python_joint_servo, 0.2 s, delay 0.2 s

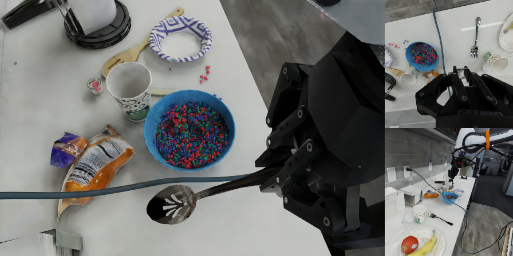R joints 6 -4 1 -112 0 119 0, 581 80 281, 17 2 -98, -12 99 0, 23. Camera 655 169 539, 2 -46 -89, -100 -6 1
arm.servo_j([0.109, -0.079, 0.025, -1.958, 0.007, 2.069, -0.002])
arm.gripper.move(0.023)

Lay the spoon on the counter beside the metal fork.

arm.servo_j([0.138, -0.015, 0.050, -2.278, 0.020, 2.574, -0.047])
arm.gripper.move(0.000)
